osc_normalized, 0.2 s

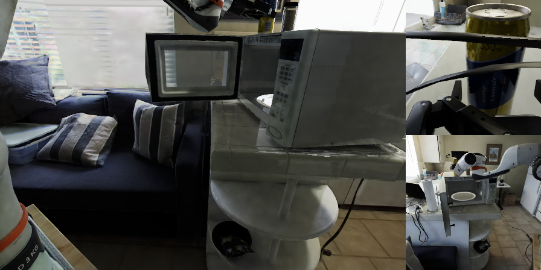R 872 -72 955, 77 -58 -26, -60 -80 0, 86. Camera 22 -376 863, 75 51 -43, 58 -82 3

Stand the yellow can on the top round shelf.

[0.009, -0.005, 0.000, -0.003, 0.004, -0.002, -1.00]
